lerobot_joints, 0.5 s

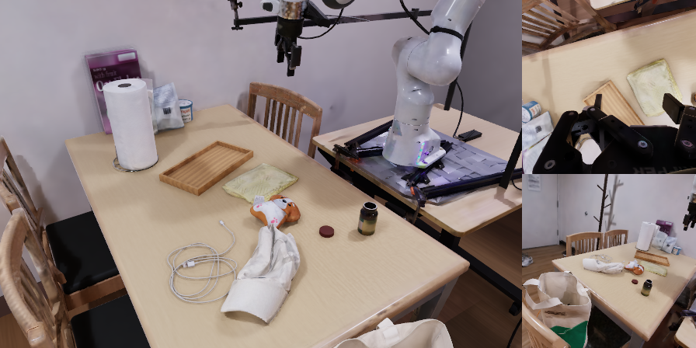R joints -15 -27 -9 -141 -19 116 -4, 353 -224 343, -6 -23 -97, 19 95 -23, 82. Camera 1024 789 691, -43 -74 -52, -87 50 -1
{"j1.pos": -15.3, "j2.pos": -27.1, "j3.pos": -9.4, "j4.pos": -141.5, "j5.pos": -18.7, "j6.pos": 115.8, "j7.pos": -3.6, "grip.pos": 93}

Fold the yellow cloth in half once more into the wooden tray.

{"j1.pos": -12.8, "j2.pos": -16.6, "j3.pos": -13.0, "j4.pos": -141.3, "j5.pos": -15.5, "j6.pos": 126.7, "j7.pos": -12.2, "grip.pos": 79}
